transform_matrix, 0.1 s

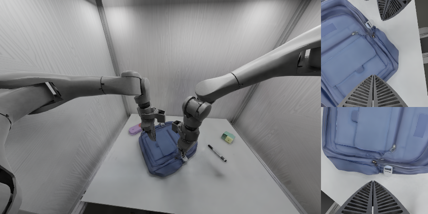R 326 -103 153, 1 1 -100, 60 -80 0, 0. L 396 65 203, -7 -14 -99, -98 19 4, 0. Base. Camera 46 26 675, 83 0 -55, -1 -100 0
right matrix: 0.801 0.598 0.010 0.326 0.598 -0.801 0.006 -0.103 0.012 0.001 -1.000 0.153; gripper: 0.000
left matrix: -0.181 -0.981 -0.073 0.396 -0.971 0.190 -0.145 0.065 0.156 0.045 -0.987 0.203; gripper: 0.000
base: 0.000 0.000 0.000

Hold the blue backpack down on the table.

right matrix: 0.801 0.599 0.010 0.327 0.599 -0.801 0.006 -0.103 0.012 0.001 -1.000 0.153
left matrix: -0.182 -0.981 -0.073 0.396 -0.971 0.191 -0.145 0.065 0.156 0.044 -0.987 0.203
base: 0.010 0.002 0.000
